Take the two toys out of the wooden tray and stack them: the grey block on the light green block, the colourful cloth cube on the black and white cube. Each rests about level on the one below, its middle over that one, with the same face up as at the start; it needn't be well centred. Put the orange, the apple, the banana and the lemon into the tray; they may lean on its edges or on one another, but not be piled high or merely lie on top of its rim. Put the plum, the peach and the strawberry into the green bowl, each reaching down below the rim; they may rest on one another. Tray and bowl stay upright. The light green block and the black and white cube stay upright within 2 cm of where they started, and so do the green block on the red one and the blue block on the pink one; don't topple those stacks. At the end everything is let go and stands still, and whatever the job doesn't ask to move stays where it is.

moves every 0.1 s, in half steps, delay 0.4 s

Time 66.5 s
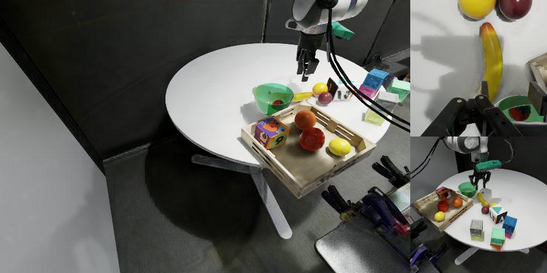C545 R585611430504600500500500400053e605485329

R491520513499502507500
R491516513499502507500
R488514512499502507500
R488514512499502507500
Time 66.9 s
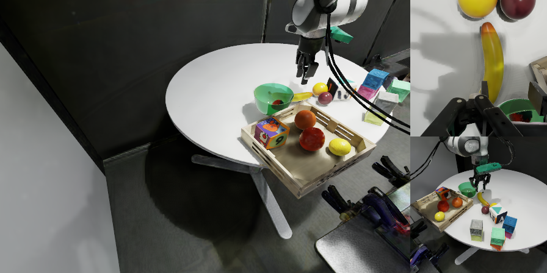C545 R586614430503600500501500400053e605486330

R488514512499502507500
R491512513
R495510513
R496506511
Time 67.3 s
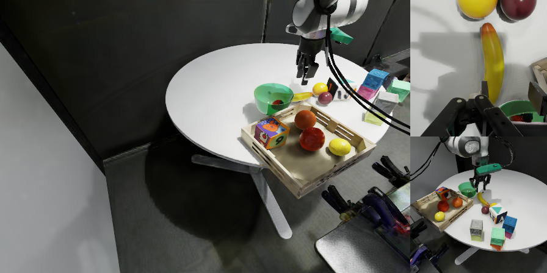C545 R586614430503600500501500400053e605487330

R496502506
hold
hold
R501498497
